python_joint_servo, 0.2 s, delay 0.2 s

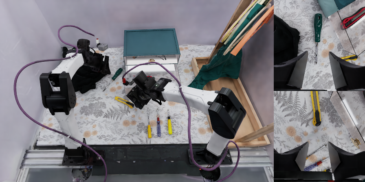R joints 50 102 74 -28 -4 -2, 264 30 98, 30 46 -83, 82 -57 -2, 52. L joints -1 118 94 -38 30 17, 469 224 105, 41 -51 -76, -50 -82 28, 52. Camera -129 20 853, 52 2 -85, 0 -100 -3
right.servo_j([0.878, 1.782, 1.293, -0.493, -0.068, -0.043])
right.gripper.move(0.052)
left.servo_j([-0.017, 2.054, 1.648, -0.671, 0.529, 0.305])
left.gripper.move(0.052)

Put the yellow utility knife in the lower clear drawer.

right.servo_j([0.866, 1.806, 1.296, -0.406, -0.129, -0.145])
right.gripper.move(0.053)
left.gripper.move(0.053)
